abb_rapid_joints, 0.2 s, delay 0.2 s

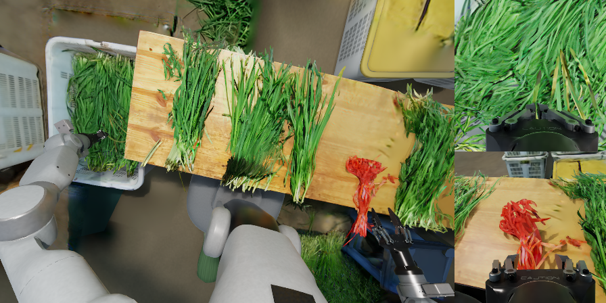R joints -121 71 74 109 24 -10 -50, 188 -428 78, 70 26 -66, 27 -96 -9, 61. L joints 53 -32 46 -28 -120 24 11, 84 717 -230, 3 10 -99, 71 -71 -5, 6. Camera 345 174 723, -18 -4 -98, 29 -96 -1
T_ROB_R: MoveAbsJ [-121.0,71.0,74.4,109.3,23.7,-9.7,-49.7], vmax, fine, tool0;
T_ROB_R: g_MoveTo 60.6;
T_ROB_L: MoveAbsJ [52.7,-31.6,46.1,-28.1,-120.2,24.2,11.3], vmax, fine, tool0;
T_ROB_L: g_MoveTo 5.7;

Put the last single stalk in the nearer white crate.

T_ROB_R: MoveAbsJ [-120.6,71.1,73.6,109.2,23.3,-9.7,-49.3], vmax, fine, tool0;
T_ROB_R: g_MoveTo 59.8;
T_ROB_L: MoveAbsJ [52.5,-31.2,46.0,-28.9,-120.2,24.5,10.5], vmax, fine, tool0;
T_ROB_L: g_MoveTo 19.3;
